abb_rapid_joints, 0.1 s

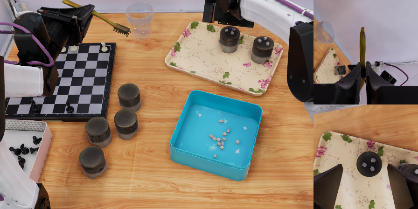R joints 25 136 120 -28 26 24, 579 -108 111, 78 -13 -62, -17 -99 -1, 78. L joints 1 90 41 50 13 -81, 462 243 232, 98 -20 1, -4 -14 99, 7. Camera -245 9 765, 62 8 -78, 6 -100 -5
T_ROB_R: MoveAbsJ [24.7,135.7,120.4,-28.4,25.8,23.6], vmax, fine, tool0;
T_ROB_R: g_MoveTo 78.3;
T_ROB_L: MoveAbsJ [1.4,90.4,41.3,50.3,12.6,-81.4], vmax, fine, tool0;
T_ROB_L: g_MoveTo 6.9;

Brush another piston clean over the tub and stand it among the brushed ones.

T_ROB_R: MoveAbsJ [24.5,136.4,117.3,-25.3,28.1,23.9], vmax, fine, tool0;
T_ROB_R: g_MoveTo 78.5;
T_ROB_L: g_MoveTo 0.0;
